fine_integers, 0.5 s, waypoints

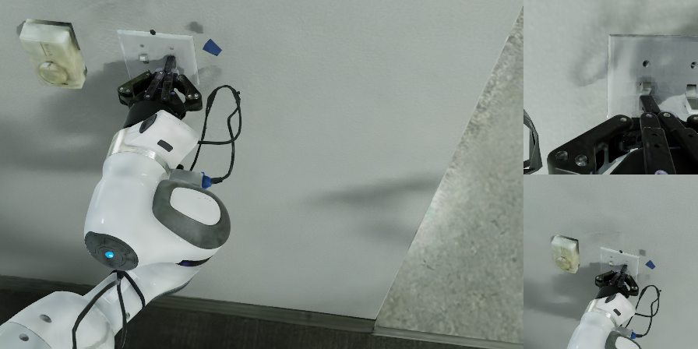R 792 148 494, 99 -5 -15, 5 100 0, 0. Camera 139 -36 1264, 52 3 -86, 6 -100 0
79209,14796,49432,444,17164,-441,0

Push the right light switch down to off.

74294,15043,50919,502,17104,-467,5340
